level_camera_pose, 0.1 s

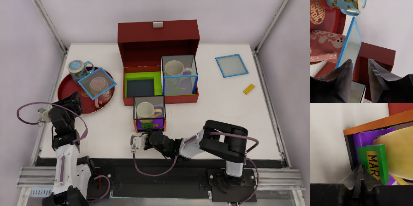R -44 957 383, -63 47 62, 15 -71 69, 0. L -353 798 480, -27 31 91, -9 -95 30, 28. Camera 981, -1 87 49, 100 1 0
R489739346437547562515429569000 L412700370473531591491405530028

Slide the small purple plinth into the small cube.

R493738341441549564515429568000
